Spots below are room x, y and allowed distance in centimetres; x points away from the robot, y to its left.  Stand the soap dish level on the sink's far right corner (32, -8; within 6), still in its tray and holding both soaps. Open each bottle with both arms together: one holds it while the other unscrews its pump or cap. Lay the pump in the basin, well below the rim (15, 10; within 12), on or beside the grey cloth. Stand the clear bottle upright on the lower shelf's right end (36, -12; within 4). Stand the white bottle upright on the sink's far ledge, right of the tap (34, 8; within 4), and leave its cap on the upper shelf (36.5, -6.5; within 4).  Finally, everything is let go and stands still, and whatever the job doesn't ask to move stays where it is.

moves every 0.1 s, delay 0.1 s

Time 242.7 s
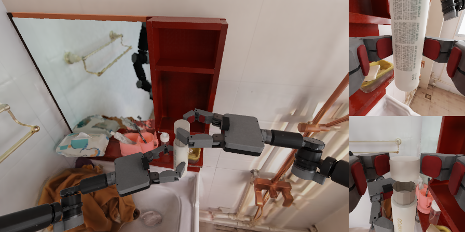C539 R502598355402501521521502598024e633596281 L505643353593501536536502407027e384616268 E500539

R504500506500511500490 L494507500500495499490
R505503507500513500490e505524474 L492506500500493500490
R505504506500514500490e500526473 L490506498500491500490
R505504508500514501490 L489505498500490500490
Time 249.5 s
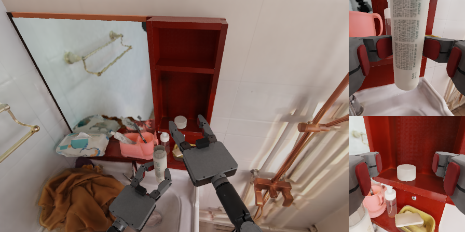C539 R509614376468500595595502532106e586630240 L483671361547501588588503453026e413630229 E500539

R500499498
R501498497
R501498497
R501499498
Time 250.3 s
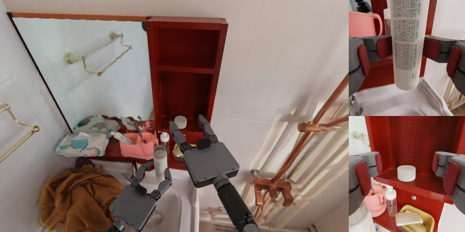C539 R510613374468500595595502532106e586630239 L483671361547501588588503453026e413630230 E500539

Re496500496 Le495501503
hold
hold
hold
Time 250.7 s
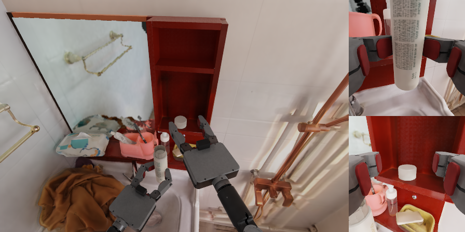C539 R510613374467500595595502533106e585630238 L483671360547501588588504453026e412630230 E500539

hold
hold
hold
hold
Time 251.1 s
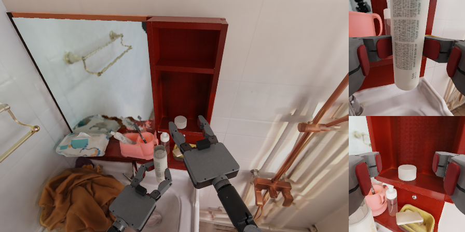C539 R510613374467500595595502533106e585630238 L483671361547501588588503453026e412630230 E500539

R499501496 L500505500
R499502491 L500509500
R499503488 L500512501
R498503487 L500512501
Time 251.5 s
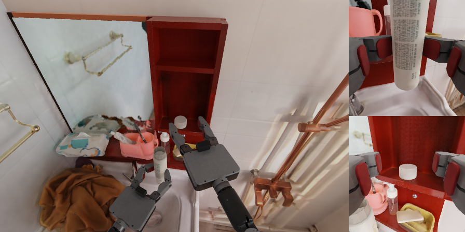C539 R509614372468500595595502532106e585630236 L482673360547501588588504453026e412630233 E500539

R498503487 L501513501
R498503487 L501514501
R498503487e497499485 L501513501
R499502492e495499487 L501507501
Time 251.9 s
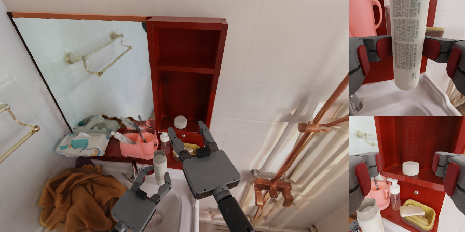C539 R509615366467500595595502533106e586631232 L482680360547501589588504453027e415628243 E500539

R499504493 L502506502
R498504490 L501512501
R497506490 L500515500
R498507492499498501500 L500514500
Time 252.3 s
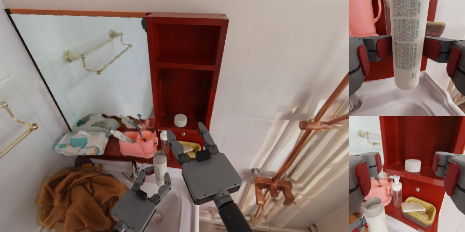C539 R511612368470500595595501530106e583630230 L485680367549501587587504451027e417625257 E500539

R498508493e494515488 L501514501e496519500
R498510494500498501500 L500515500e495519498
R497511497 L500514499
R496512498500497500500e498514496 L500515500
